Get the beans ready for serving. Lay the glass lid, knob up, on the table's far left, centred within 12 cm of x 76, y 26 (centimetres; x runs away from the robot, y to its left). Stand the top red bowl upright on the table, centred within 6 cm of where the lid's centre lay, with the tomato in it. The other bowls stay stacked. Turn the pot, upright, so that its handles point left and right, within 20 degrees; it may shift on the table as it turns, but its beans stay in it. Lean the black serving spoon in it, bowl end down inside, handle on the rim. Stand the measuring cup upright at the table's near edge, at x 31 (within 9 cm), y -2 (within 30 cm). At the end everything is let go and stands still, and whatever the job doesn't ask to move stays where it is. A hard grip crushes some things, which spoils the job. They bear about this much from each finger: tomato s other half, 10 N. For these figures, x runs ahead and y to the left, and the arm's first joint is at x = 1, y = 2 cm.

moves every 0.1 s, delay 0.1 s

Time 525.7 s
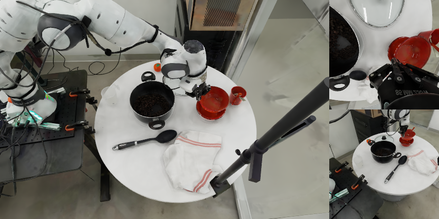C558 R542701390521598502598479507001e422586384

hold
hold
hold
R494498493
R487496486
R473493472
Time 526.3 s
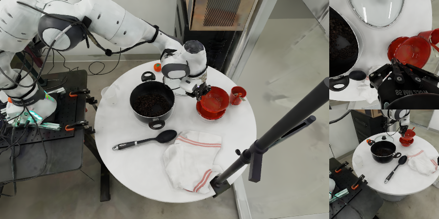C558 R542702389521598502598479507001e422586384

R459489461
R441484448
R428480441
R418480439
R413482441
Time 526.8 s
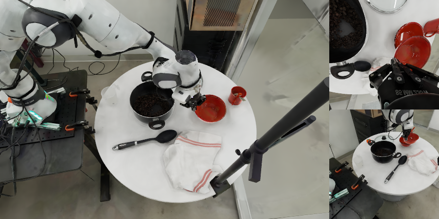C558 R532701372522598499597478508001e418578378

R412486445503501501499
R413489449504501501499
R415491450504501500499
R417492451504501499499
R418493450504501499499
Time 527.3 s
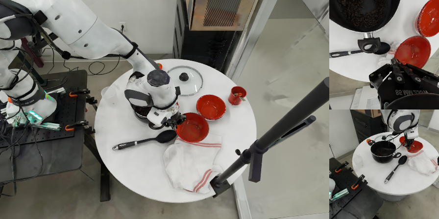C558 R507700346520598498598480508001e408564367

R419493449504501499499
R420493450503501499499
R422493450503501499499
R425498451
R429502453
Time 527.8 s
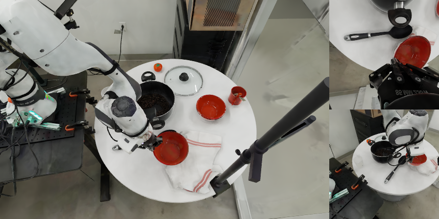C558 R482702322519598500598481508001e398558354

R439509458
R448515464
R462521475
R473527483
R483531492
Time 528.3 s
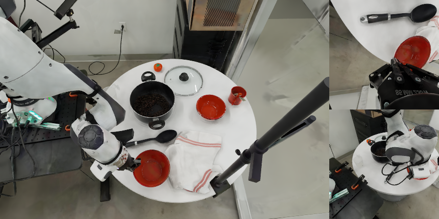C558 R463707303519598501598481508001e391558343

R489533497
R495530501
R499526502501501497499
R501521503501501497499
R501518503501502497499
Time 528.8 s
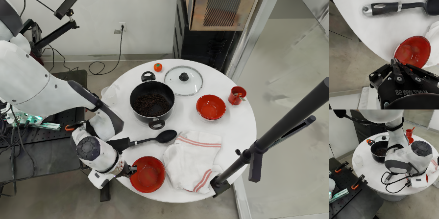C558 R459719300519598501598481508001e394565336

R500511504501502498499
R499505504
R499500504
R498499505
R497499505501501498529
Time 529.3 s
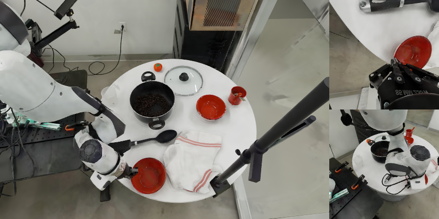C558 R460723299519598500598481508002e395568334

R497499505501501498529
R497499505501501499528
R495499504501501500516
R495500504
R495499503
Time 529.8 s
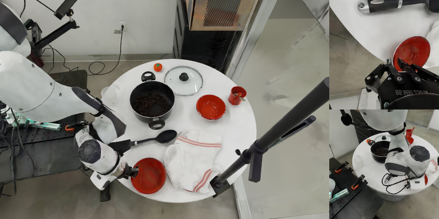C558 R460723300521598501598479507030e395568333

R497499502
R498498501
R499497500
R500497500
R500497500
R500497500
R500497500
R500497500
R500497500
R499498501
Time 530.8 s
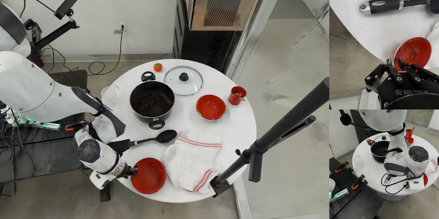C558 R459723301521598501598479507030e395568333

R499499501
R499500501
R499500501
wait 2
R498491500
R496482500
R495477503500497500500
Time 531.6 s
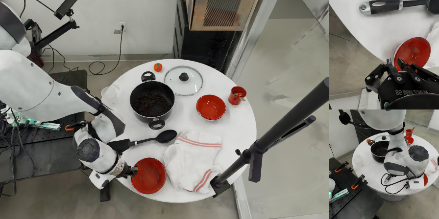C558 R459722301521598501598479507030e394567334

R495475507500494501500
R497477524499487501540
R501479540499482502540
R505481562498476502540
R508481576497472503534
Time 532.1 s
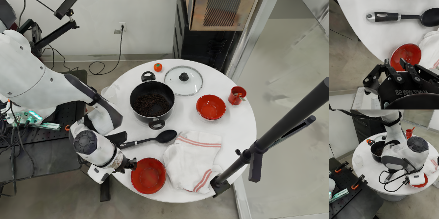C558 R459714307520598503596479519051e391560339

R510481584496469503521
R510481586496467503508
R511482585495465503500
R511483582495463504500
R511485580495460504500
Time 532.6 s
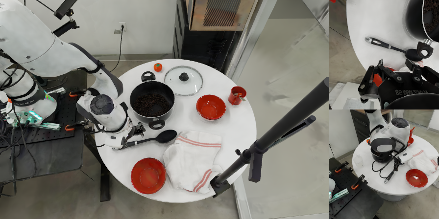C558 R464708340515599507582483555079e392554353

R512487579494458504500
R514489577494457503500
R515491578494456503500
R518493578494456503500
R523494578494457503500
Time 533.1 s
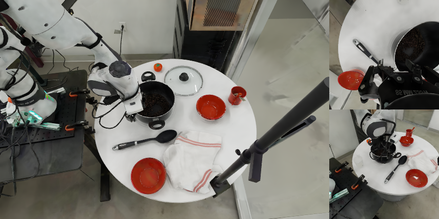C558 R467704373507599508543490590079e393550367

R526496578494457503500
R528499579495457502500
R530503580495458502500
R531508581495458503500
R533513582495459503500
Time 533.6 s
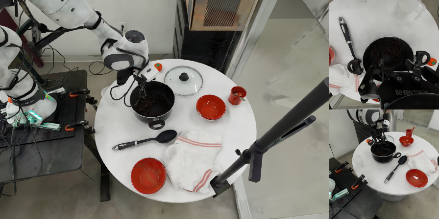C558 R472699405500600504490496599079e395551377

R535516583495459503500
R535520584496461503500
R535523584496462503500
R534529583496465502500
R533533583496468502500
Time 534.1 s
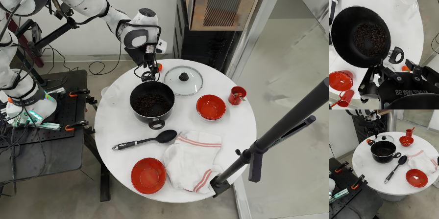C558 R477699437494600498442498582079e404560388

R531540583496472501500
R530545582496475501500
R529548574496481500500
R527551565497485499500
R526549545497492499500
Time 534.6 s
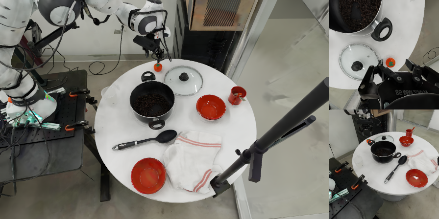C558 R481707468492600494418497558079e413576402

R524546528497496498500
R523535511497498498500
R521526501497499497500
R519518496497500497500
R517514495497500497500
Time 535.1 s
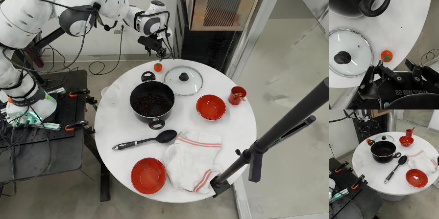C558 R483716479491599494415496553079e417590409

R515514494496500497500
R513515494496499497500
R512514496497500497500
R509511500
R507506502
